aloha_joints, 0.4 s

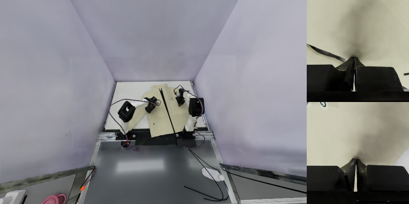R joints 1 111 74 -45 -1 -15, 350 -302 27, 14 2 -99, 29 -96 2, 0. L joints -43 112 76 -46 0 2, 259 68 25, 9 -9 -99, -71 -71 0, 0. Camera -153 16 959, 51 0 -86, -1 -100 -1
[-0.746, 1.959, 1.321, -0.800, 0.003, 0.042, 0.00, 0.019, 1.938, 1.298, -0.788, -0.017, -0.264, 0.00]

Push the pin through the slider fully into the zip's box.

[-0.675, 2.007, 1.403, -0.706, -0.004, 0.134, 0.00, 0.026, 1.987, 1.368, -0.712, -0.023, -0.239, 0.00]
